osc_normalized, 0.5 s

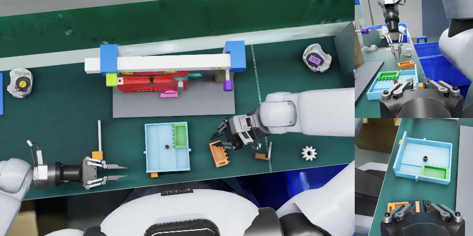R 243 -122 56, -7 50 -86, 99 15 0, 16. L 181 141 92, -7 -96 -26, -100 7 0, 20. Camera 120 -3 1273, 17 -2 -99, -11 -99 0

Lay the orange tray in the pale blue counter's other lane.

[-0.001, -0.122, 0.006, 0.000, 0.012, 0.069, 0.64, 0.000, 0.000, 0.000, 0.000, 0.000, 0.000, 0.57]
